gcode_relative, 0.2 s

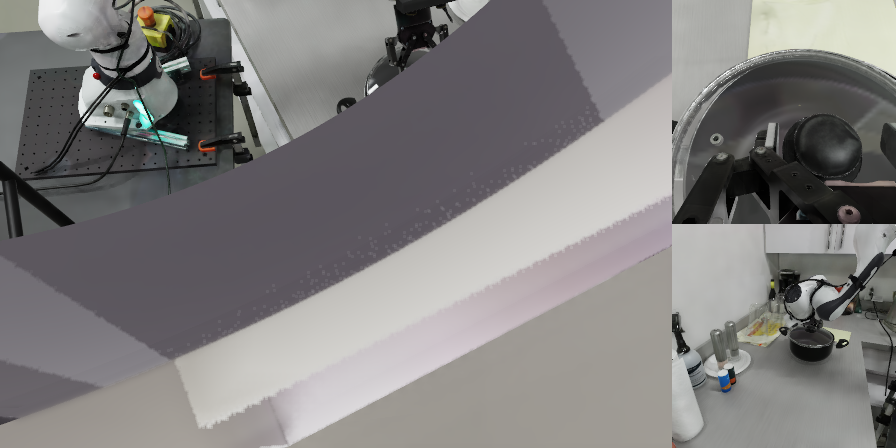R 626 -62 156, 15 -72 -68, -98 -22 2, 74. Camera 366 -777 1100, 4 38 -92, 100 -9 0

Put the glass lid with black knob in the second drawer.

G91 G1 X0.0 Y0.1 Z-0.6 A0.0 B0.0 C0.0 S75.0
